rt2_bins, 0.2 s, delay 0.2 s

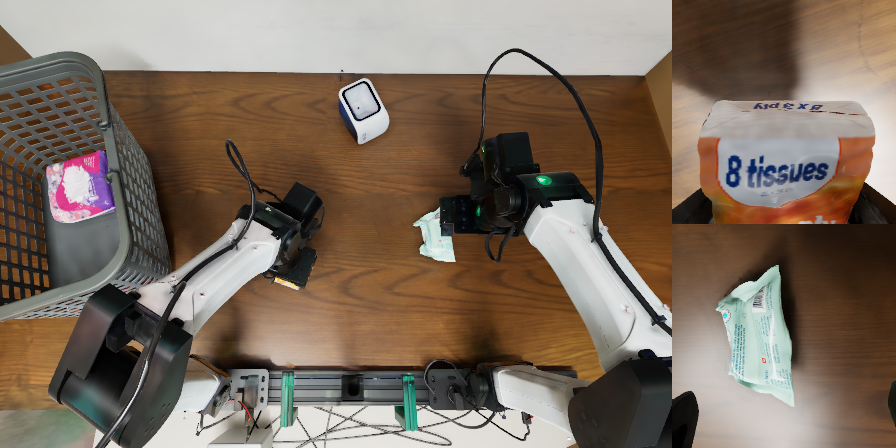R 300 -222 136, 22 1 -98, 2 -100 0, 91. L 220 114 61, -4 -4 -100, -33 -94 5, 52. Camera 63 34 789, 33 -1 -94, 0 -100 1

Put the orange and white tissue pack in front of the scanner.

0 128 128 128 128 128 128 15 128 128 124 128 129 128 130
